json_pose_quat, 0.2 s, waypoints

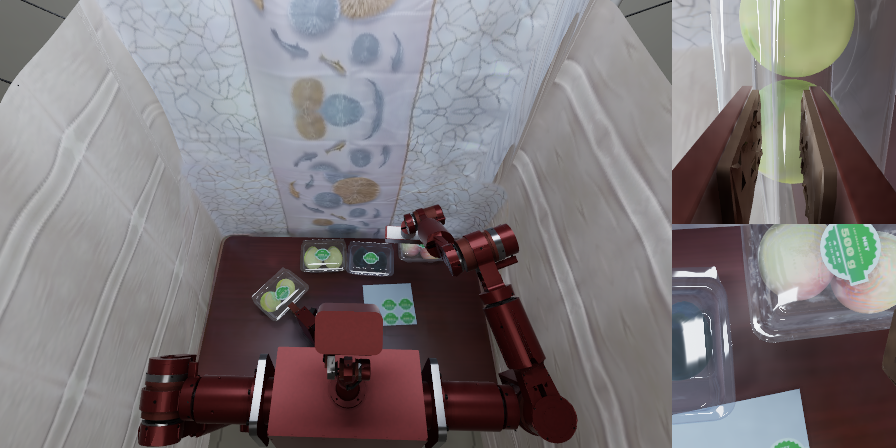R 564 -201 194, 35 -12 -93, -10 -99 9, 73. L 362 192 64, 72 66 -21, -15 -15 -98, 12. Camera -130 0 1373, 54 3 -84, 3 -100 -2
{"right": {"position": [0.564, -0.201, 0.194], "rotation": [0.053, 0.981, -0.041, 0.182], "gripper": 0.073}, "left": {"position": [0.362, 0.192, 0.064], "rotation": [0.574, -0.714, 0.309, -0.255], "gripper": 0.012}}

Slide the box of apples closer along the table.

{"right": {"position": [0.562, -0.203, 0.192], "rotation": [0.053, 0.982, -0.040, 0.179], "gripper": 0.074}, "left": {"position": [0.361, 0.190, 0.065], "rotation": [0.575, -0.715, 0.307, -0.253], "gripper": 0.030}}
